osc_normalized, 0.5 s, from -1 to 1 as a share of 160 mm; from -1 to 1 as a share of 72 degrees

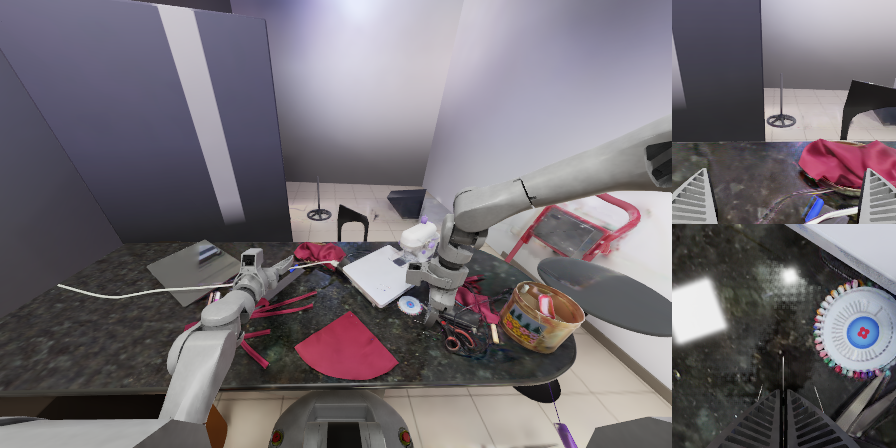R 283 -264 29, -1 0 -100, 91 -42 -1, 2. L 457 243 137, 95 -1 -30, -1 -100 1, 119. Base. Camera -116 25 614, 86 0 -50, 0 -100 0

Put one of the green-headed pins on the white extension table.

[0.045, -0.005, 0.117, 0.001, 0.000, -0.003, 1.00, 0.000, 0.000, 0.000, 0.000, 0.000, 0.000, -0.98, 0.000, 0.000, 0.000]
